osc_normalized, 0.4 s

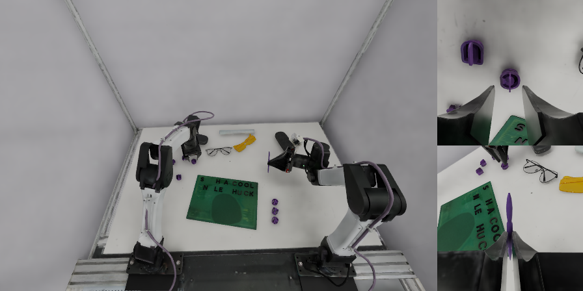R 371 -156 135, 37 92 -10, 86 -38 -33, 6. L 469 212 39, 29 11 -95, 31 -95 -2, 36. Camera -115 52 825, 64 3 -76, 1 -100 -3

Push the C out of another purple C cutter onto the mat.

[0.000, 0.000, 0.000, 0.000, 0.000, 0.000, 1.00, -0.004, 0.000, -0.003, -0.002, 0.001, -0.012, 0.18]
